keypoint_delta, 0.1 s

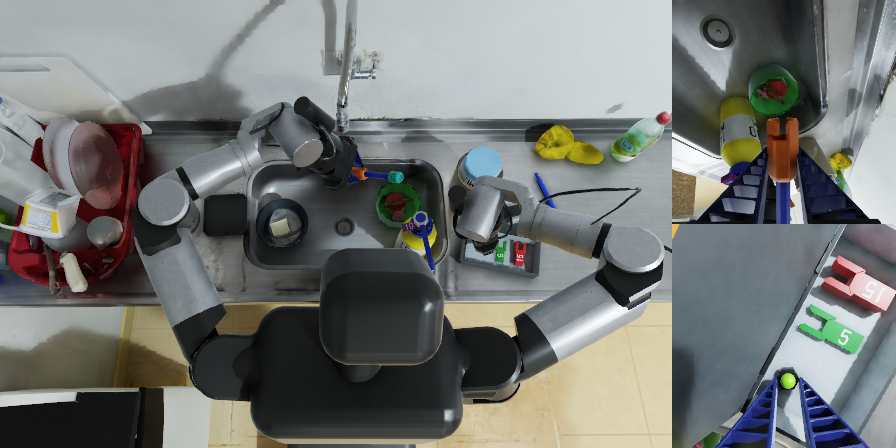R 363 1074 336, 32 94 10, 30 0 -95, 23. L 54 957 466, 46 88 14, 25 -27 93, 28. Camera 1218, 0 94 33, 100 0 0

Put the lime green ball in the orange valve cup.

R500500500502500494498500506 L500500500493508475507492526
